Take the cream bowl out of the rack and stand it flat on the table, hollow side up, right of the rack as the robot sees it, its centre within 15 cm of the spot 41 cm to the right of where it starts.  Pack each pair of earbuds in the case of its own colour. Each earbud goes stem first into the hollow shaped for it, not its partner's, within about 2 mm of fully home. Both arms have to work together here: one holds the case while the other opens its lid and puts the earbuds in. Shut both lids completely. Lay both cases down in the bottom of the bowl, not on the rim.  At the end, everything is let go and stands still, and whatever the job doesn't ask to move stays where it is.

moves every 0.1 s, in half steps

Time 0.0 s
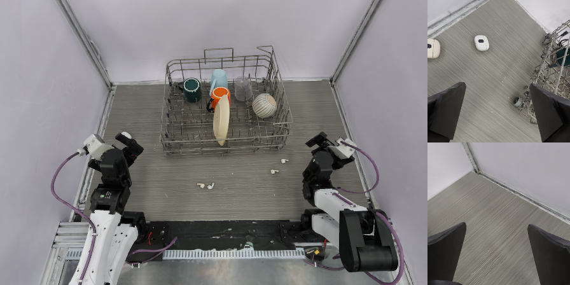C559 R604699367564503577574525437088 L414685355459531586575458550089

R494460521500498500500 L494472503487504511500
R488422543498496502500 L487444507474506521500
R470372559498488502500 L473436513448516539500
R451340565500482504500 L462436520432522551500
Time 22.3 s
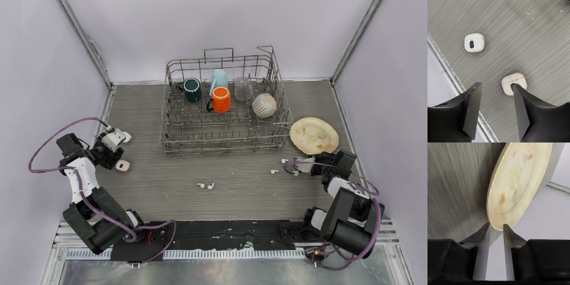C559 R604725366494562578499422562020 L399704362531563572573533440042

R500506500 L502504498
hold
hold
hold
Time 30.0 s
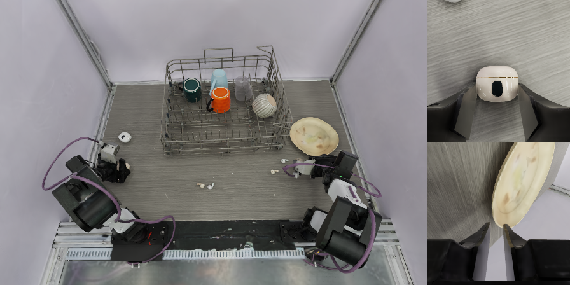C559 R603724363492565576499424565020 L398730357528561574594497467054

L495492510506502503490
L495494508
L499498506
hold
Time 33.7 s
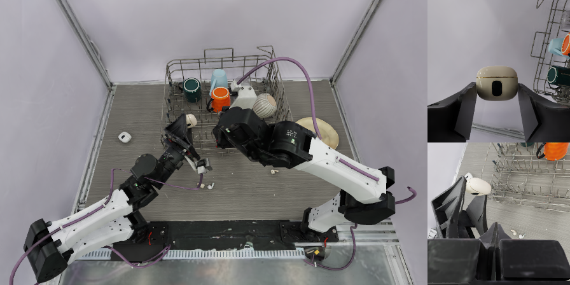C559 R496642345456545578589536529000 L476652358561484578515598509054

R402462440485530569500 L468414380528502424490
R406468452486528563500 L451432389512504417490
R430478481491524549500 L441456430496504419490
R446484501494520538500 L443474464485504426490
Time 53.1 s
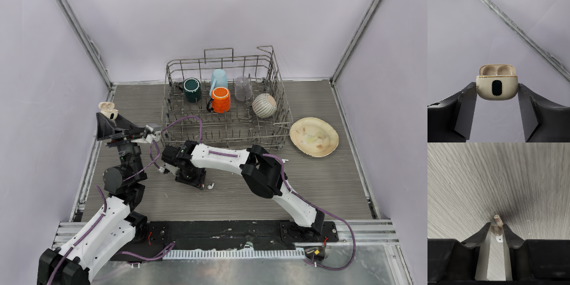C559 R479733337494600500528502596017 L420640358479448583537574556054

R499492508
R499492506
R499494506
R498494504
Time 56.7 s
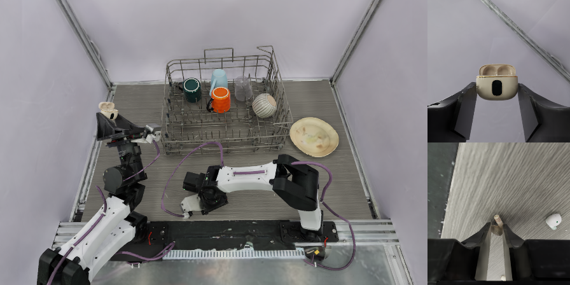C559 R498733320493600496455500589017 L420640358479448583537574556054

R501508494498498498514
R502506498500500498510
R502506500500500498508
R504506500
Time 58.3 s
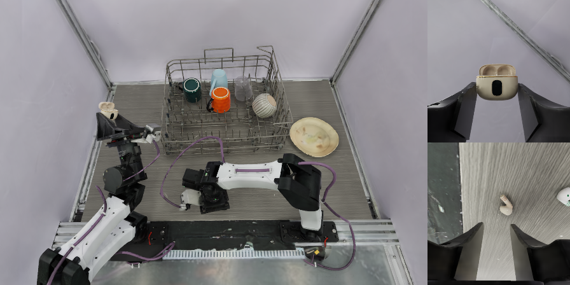C559 R502727317496600494484506599039 L420640358479448583537574556054

R519448494492632499500
R515454491492636499500
R509460489490638497500
R507466491488640495500
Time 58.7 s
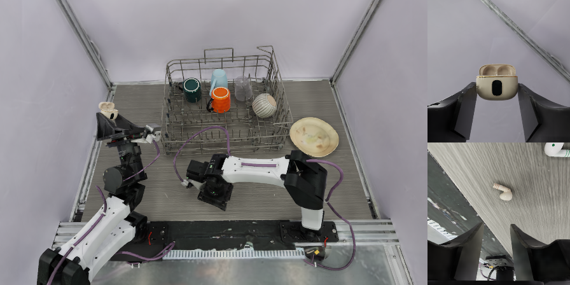C559 R503724315494600493543509590039 L420640358479448583537574556054

R507474493489642493500
R507478495489642493500
R502480500489642493500
R493480505491642493500
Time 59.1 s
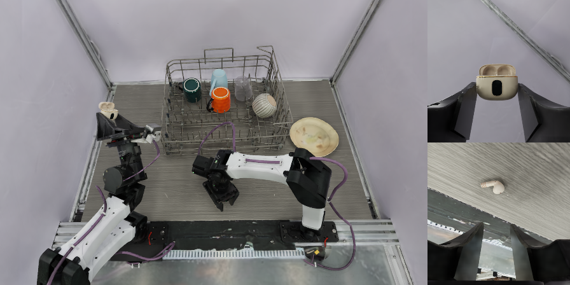C559 R504724314495599491588508547039 L420640358479448583537574556054

R486482517490642495500
R484488522490642495500
R485494529492636495500
R483496532494632495500
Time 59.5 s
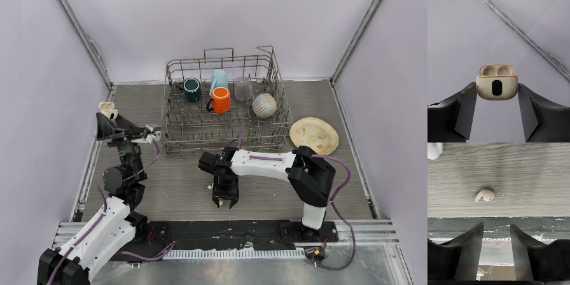C559 R503725315496599489600504494039 L420640358479448583537574556054

R482502534496620498500
R484508537496608498500
R487510533498584500500
R487510531502564502500
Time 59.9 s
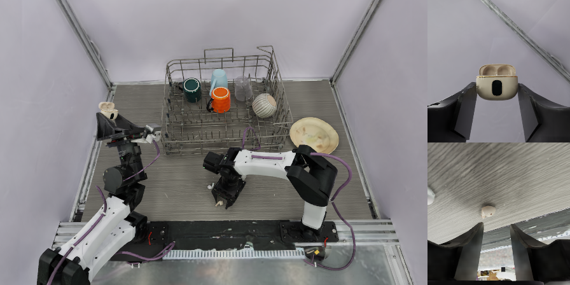C559 R501729317495599489585498447039 L420640358479448583537574556054

R490502523504542502500
R494496519504528502500
R496490518504518502500
R498488516504512502500
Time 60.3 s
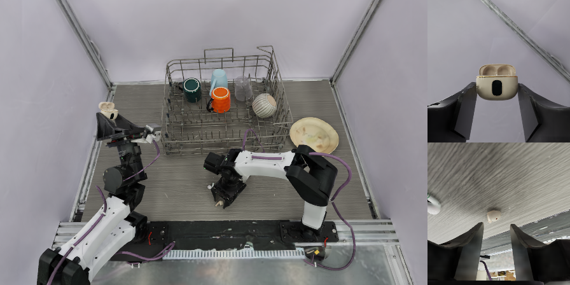C559 R500731319493599490576499436039 L420640358479448583537574556054

R501488514502510502500
R503488512502508502500
R503490512502508502500
R503490508
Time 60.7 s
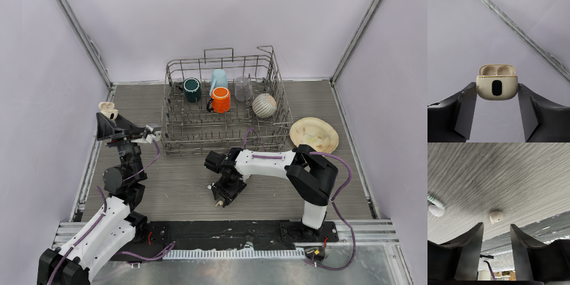C559 R500730320493599490574499433039 L420640358479448583537574556054

R502490504
R500494500
hold
hold
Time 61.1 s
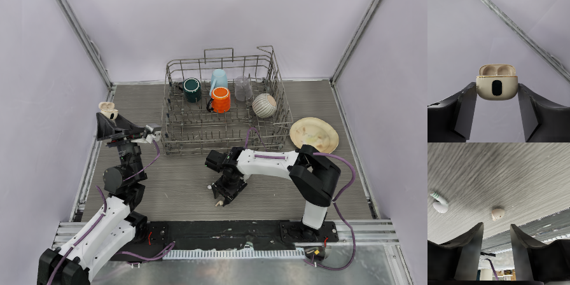C559 R500729321491599491573500432039 L420640358479448583537574556054

hold
R506514503500496498500
R510526505500494498500
R508532505500494498500
R504532504500494500500
R498526504500494500500
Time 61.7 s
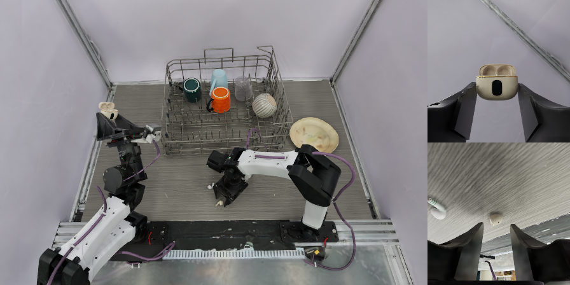C559 R501731321491599491573501432039 L420640358479448583537574556054

R498524502
R500520502
R502520500
R502520498498496496500
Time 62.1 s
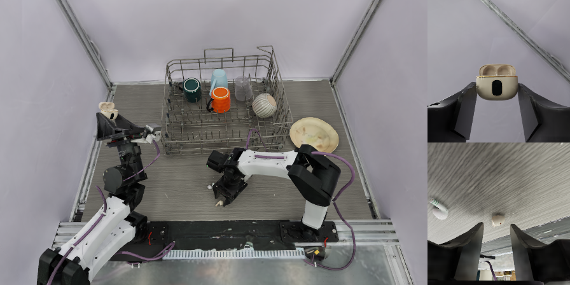C559 R500731321490599491574502432039 L420640358479448583537574556054

R504520498498496496500
R504516498
R502510500
hold
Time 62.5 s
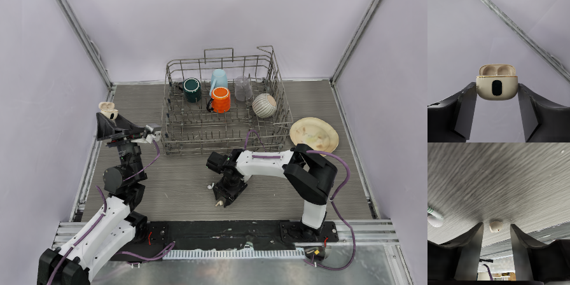C559 R501734321492599490575500434039 L420640358479448583537574556054

hold
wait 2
R500504502
R498508502
R498510502
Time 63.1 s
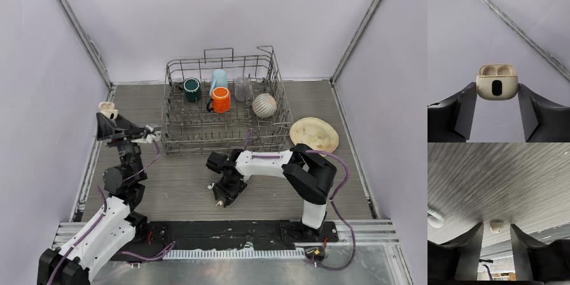C559 R501734321492599490575500434039 L420640358479448583537574556054

R500510502
R500506500
R502504500
R502504500500500500495
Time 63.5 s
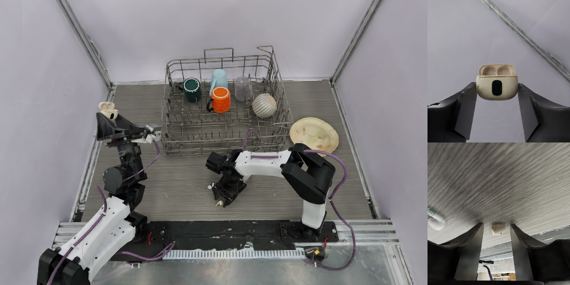C559 R500735321491599491575500434039 L420640358479448583537574556054

R504504500500500500495
R504504498
R504502498
R504502498
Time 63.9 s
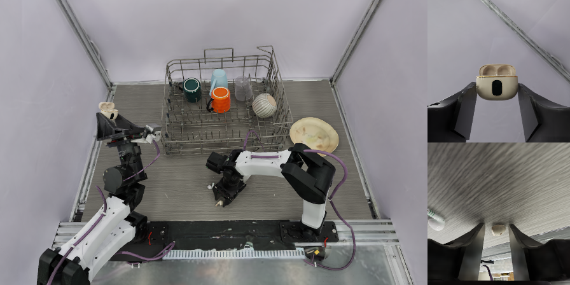C559 R500735321491599490575500434035 L420640358479448583537574556054

hold
R502502500500500498489
R502502500500500498489
R502502500502500498492
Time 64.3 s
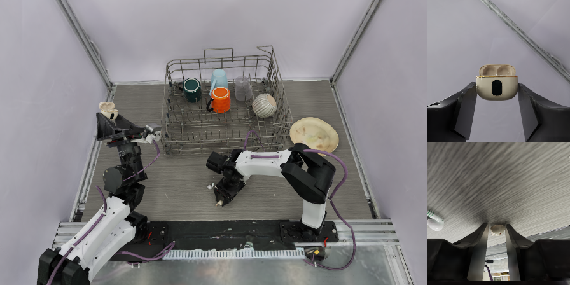C559 R500735321491599490575500434025 L420640358479448583537574556054

hold
hold
hold
R502502502502500498489
R502502502502500498489
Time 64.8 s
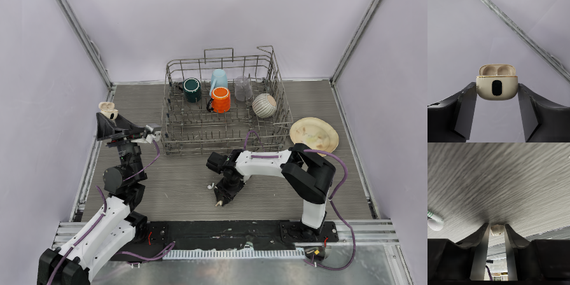C559 R501735321491599490575500434021 L420640358479448583537574556054

R502502502502500498492
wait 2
R502502504
R502502504502500498506
R502500504
R502494504
R502486504
R502480504
R502474504
R502474504
R502474504
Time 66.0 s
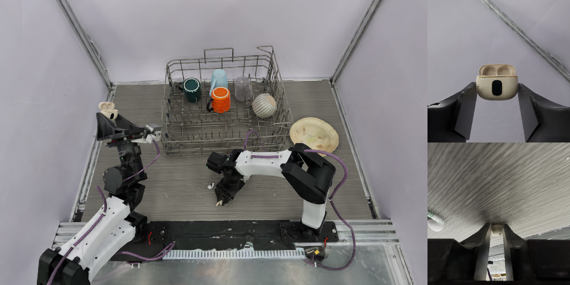C559 R501735321492599490575500434019 L420640358479448583537574556054

R500476502
R500476502
R498476500
R492478495497500506500
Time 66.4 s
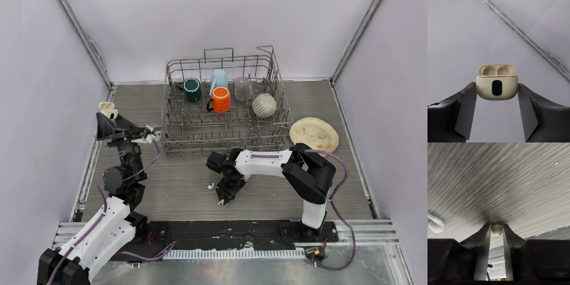C559 R503734322496600492575498434019 L420640358479448583537574556054

R486480495495500508500
R484484494495500510500
R486490495495500508500
R491496493495500506500
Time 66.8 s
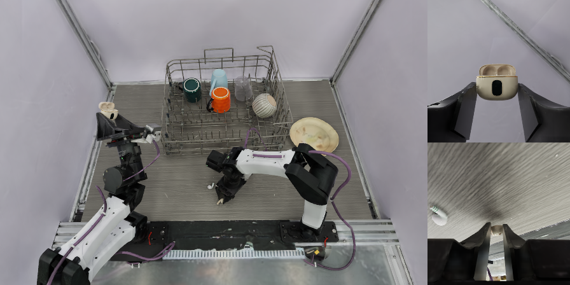C559 R502732322494599492575499434019 L420640358479448583537574556054

R492498495
R494500497
R496500500
hold
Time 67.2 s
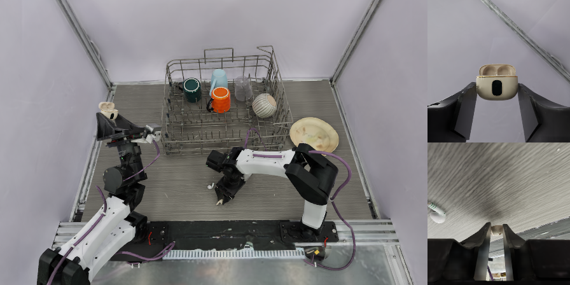C559 R501732321493599490575499434018 L420640358479448583537574556054

hold
hold
hold
hold
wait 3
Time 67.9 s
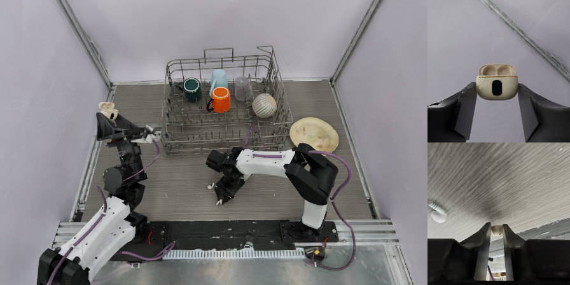C559 R501732321492599490575499434018 L420640358479448583537574556054

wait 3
R489464509502498502500
R476426520506498505500
R463382532513492507500
R462354534521486510500
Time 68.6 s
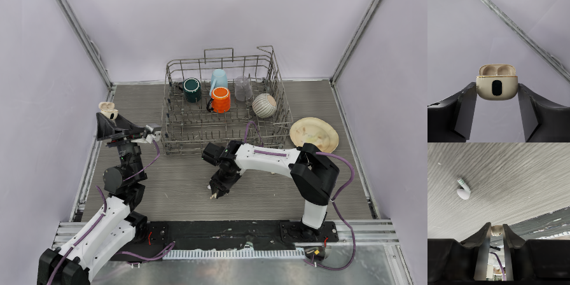C559 R494721326485599495575508435018 L420640358479448583537574556054

R476346534533478509500 L502500500
R487348533546470507500 L502500502500502500490
R485350533563462508500 L530502499500518500490
R476350538577458510500 L559502498500532500490
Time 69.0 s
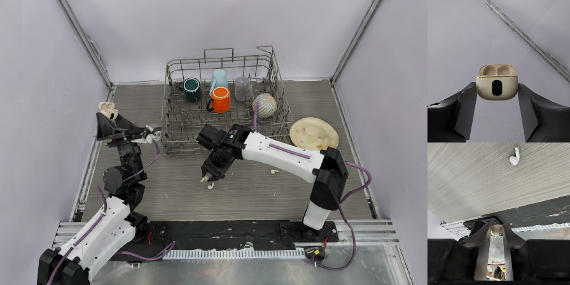C559 R487695332473595516580532449018 L421640358481448583538574555054

R471348545591460513500 L606506489500550502490
R467344553601464516500 L643512482500564502490
R462336556608472521500 L662518466498570504490
R456322560612480525500 L663520454496568504490
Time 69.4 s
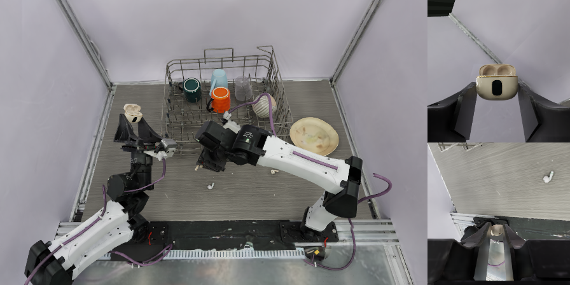C559 R483673335458578547582554483018 L442640354509447584556573540054

R458308558613492532500 L649516439496562504490
R464296555611504535500 L632510429498556502490
R479296546603518538500 L609508433498546504490
R496306538595528540500 L597506439498540504490
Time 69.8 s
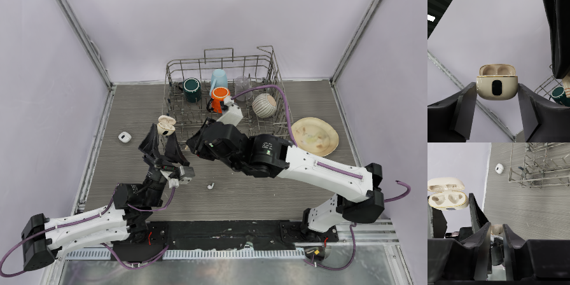C559 R479649339445544571572567514018 L462640344536447577566572520054

R503348532577534534500 L570504461498528504490
R505382531563538530500 L550496479498518502490
R497426530544534525500 L525490494498508500490
R489462525530526517500 L512484497
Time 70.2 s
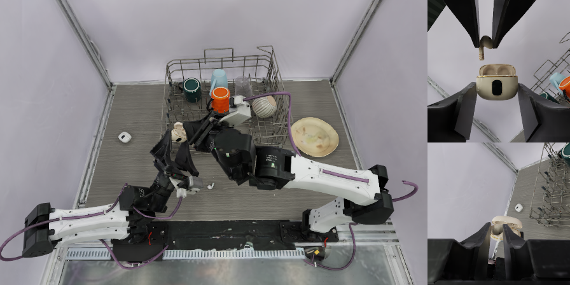C559 R479629342452508587564571529018 L472643340547450573565576510054

R490480519517518512500 L505480494
R489492513511512507500 L505480494500504496490
R487504507506508503500 L505480494
R486514503504504498500 L504484496
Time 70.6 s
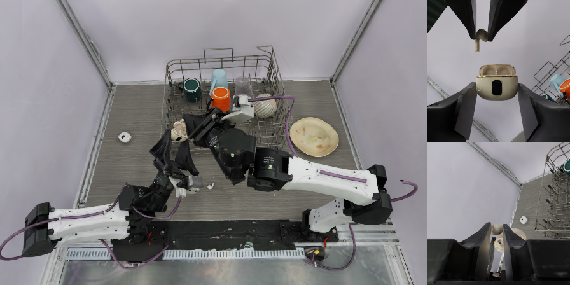C559 R480625344456500590561574529018 L472641339547449572566574510054

R484520502 L504492496
R482522500503502494500
R482520500 L504504500
R486516499
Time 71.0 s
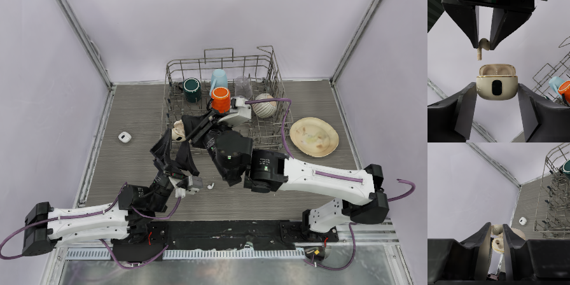C559 R478627344457500590562572530018 L472640339548449572566574509054

R492510499
hold
R502496500
hold
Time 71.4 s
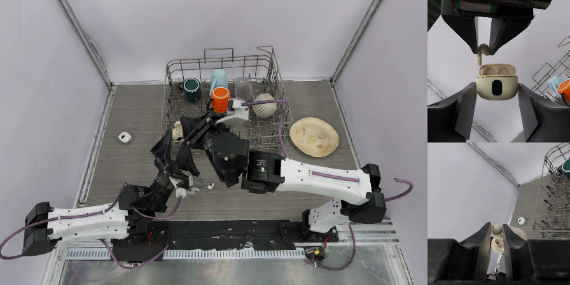C559 R478628344457500591563572530018 L473641339548449572566575509054

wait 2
R500508496498500502500
R501518490496502504500
R501522488496504504500
R501520488495504506500
R505506494497504508500
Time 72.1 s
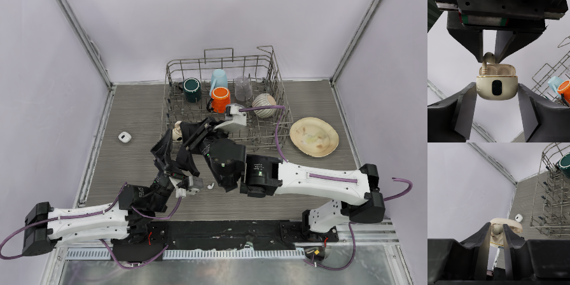C559 R477631342458502591565571529018 L473641339548449571566575509054

R506498501497504508500
R506494501497502508500
R504494500497502506500
R504494500497500506500
